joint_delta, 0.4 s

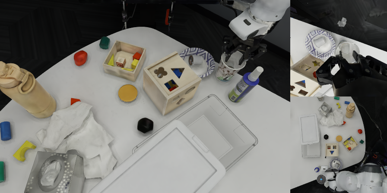R joints 23 39 8 -122 -15 159 58, 466 302 112, 0 0 -100, 27 96 0, 45. Camera 919 -13 704, -45 0 -89, -2 100 0

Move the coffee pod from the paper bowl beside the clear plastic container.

R458336529411550420496501
